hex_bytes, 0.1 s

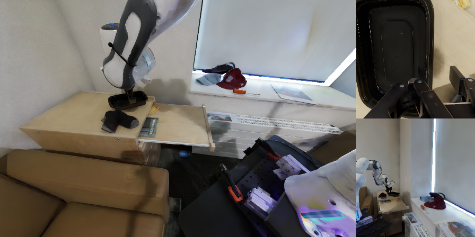R -245 340 547, -13 95 29, 50 32 -81, 40. Camera 409, 4 64 77, 100 -6 0

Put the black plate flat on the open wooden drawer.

7FF7FB8457FF8017F68C7
